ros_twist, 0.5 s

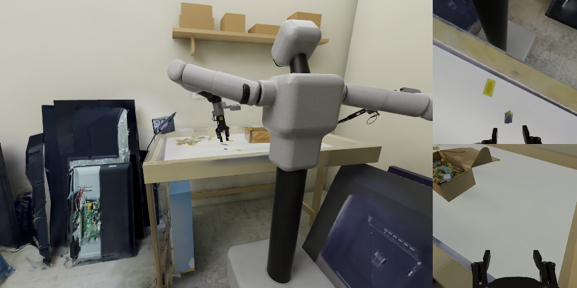R 257 -531 146, 71 39 -58, 48 -88 0, 70. L 312 228 61, -24 -13 -96, -48 88 0, 44. Camera -667 509 314, 94 -22 -27, -23 -97 0

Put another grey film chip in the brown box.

right_twist: {linear: {x: 0.000, y: 0.000, z: 0.000}, angular: {x: 0.00, y: 0.00, z: 0.00}}
right_gripper: {position: 0.070}
left_twist: {linear: {x: -0.013, y: -0.012, z: -0.069}, angular: {x: 0.00, y: 0.00, z: -0.19}}
left_gripper: {position: 0.035}
